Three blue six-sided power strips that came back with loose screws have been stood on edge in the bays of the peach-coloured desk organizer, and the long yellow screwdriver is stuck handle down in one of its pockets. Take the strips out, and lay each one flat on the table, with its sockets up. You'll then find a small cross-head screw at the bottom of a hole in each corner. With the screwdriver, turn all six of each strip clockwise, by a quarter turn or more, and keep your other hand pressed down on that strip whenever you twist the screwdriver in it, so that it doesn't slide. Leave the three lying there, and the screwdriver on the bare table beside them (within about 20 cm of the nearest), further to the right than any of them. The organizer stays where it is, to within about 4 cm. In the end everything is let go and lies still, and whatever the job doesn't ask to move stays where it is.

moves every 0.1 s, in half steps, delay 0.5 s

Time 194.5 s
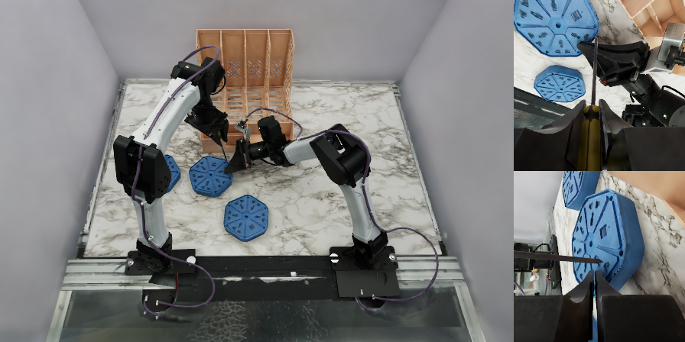C561 R480737381404528490520585548000 L478696384504600506566492575017

R504518501498504493500 L502510504
R506518500498502493500 L503508503
R504518498498502493500 L501506501
R504518501498504493500 L501506499
R506518500498502493500 L501504499
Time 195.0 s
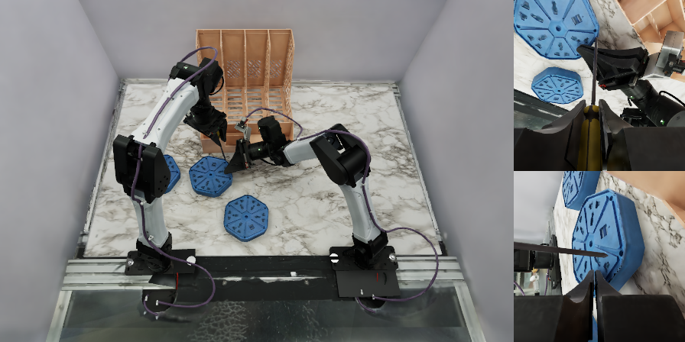C561 R480737381404528490520585548000 L477697385504600506564493577017

R504518501498502493500
R504518501498504493500
R504518498498502493500
R506518500498502493500 L497500503497492500490
R504518501498504493500 L495500506497484500490
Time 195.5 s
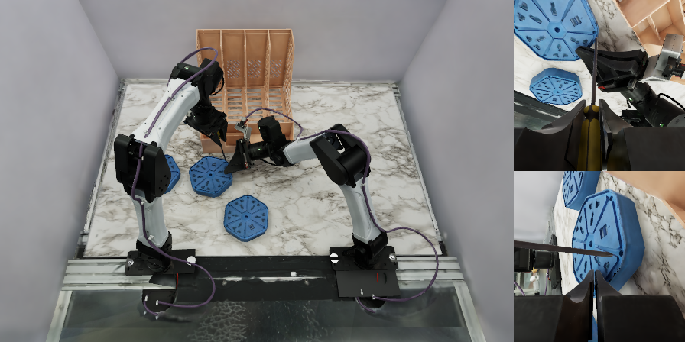C561 R480737381404528490520585548000 L477698386504600506563493577017

R506518500498502493500 L495500506497486500490
R504518498498502493500 L494496503500492500490
R506518500498504493500 L494494500
R504518498498502493500 L494494500
R506518500498504493500 L496504502497500500490
R506518500498504493500 L497516503493500502490
R504518501498504493500 L499520501492500503490
